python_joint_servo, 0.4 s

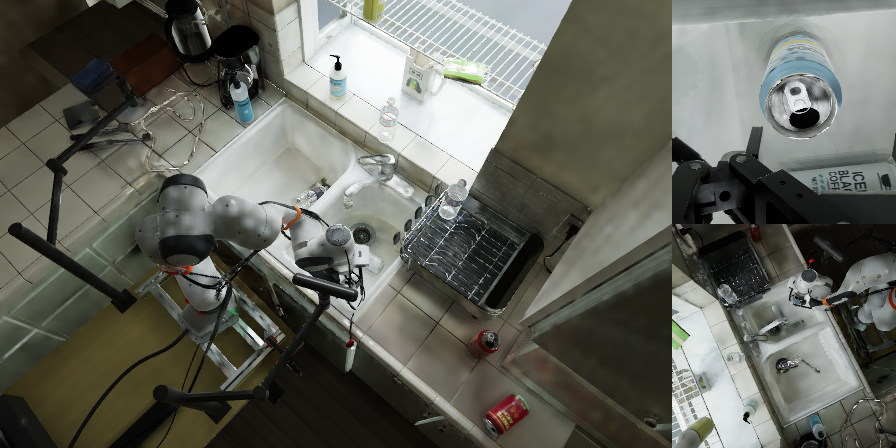R joints -14 -4 -25 -151 -4 152 -35, 349 -283 -36, 6 -4 -100, 3 100 -4, 83. Camera -45 -611 1376, 33 31 -89, 68 -73 0
arm.servo_j([-0.252, -0.063, -0.440, -2.630, -0.067, 2.662, -0.613])
arm.gripper.move(0.083)

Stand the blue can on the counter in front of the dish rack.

arm.servo_j([-0.263, 0.000, -0.461, -2.631, 0.016, 2.731, -0.722])
arm.gripper.move(0.082)
